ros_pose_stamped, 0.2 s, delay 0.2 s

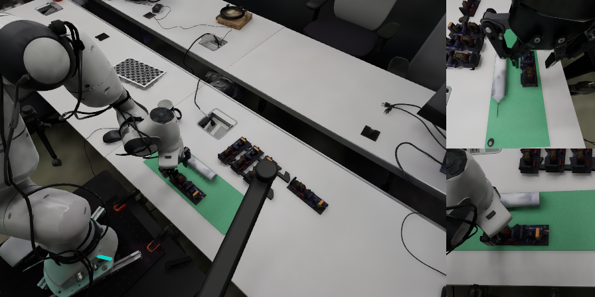R 381 38 93, 0 0 -100, -100 0 0, 71. Camera 145 -435 977, 41 39 -82, 69 -73 0
pose: {position: {x: 0.3814, y: 0.0385, z: 0.0927}, orientation: {x: -0.705, y: 0.709, z: 0.001, w: 0.001}}
gripper: {position: 0.0708}

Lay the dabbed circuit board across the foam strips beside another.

pose: {position: {x: 0.3811, y: 0.0386, z: 0.0667}, orientation: {x: -0.706, y: 0.709, z: 0.001, w: 0.001}}
gripper: {position: 0.0704}
